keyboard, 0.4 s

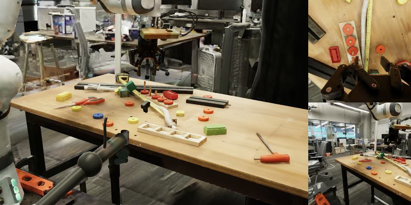R -27 320 1360, -3 100 -3, -91 -3 -41, 56. Camera 437, 0 30 95, 100 0 0

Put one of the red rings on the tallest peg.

> d11 f17 w10 i1 q4 x1
